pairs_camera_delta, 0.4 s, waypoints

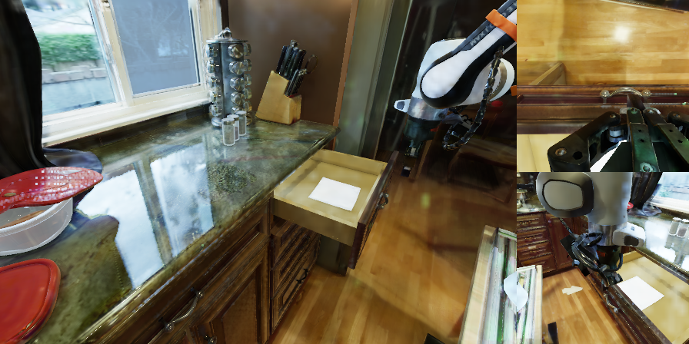R 438 1 720, -1 88 47, -57 38 -73, 0. Camera 338, 0 -87 -48

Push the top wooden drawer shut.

position x=+7 y=+64 z=+17 rotation rx=+2.6 ry=-1.7 rz=+1.6 grip=-1
